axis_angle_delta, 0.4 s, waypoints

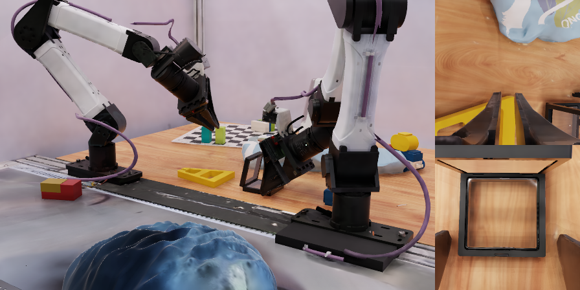R 145 -75 21, -5 82 -57, 100 6 -1, 86. L 188 119 126, 78 -19 -59, 11 -89 44, 11. Camera -823 -605 365, 80 56 -23, 58 -82 0

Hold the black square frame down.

right position: 0.0 0.0 0.0; gripper: 8.6
left position: -3.8 -3.6 0.3; rotation: -0.80 0.60 -0.06 7.3; gripper: 0.4
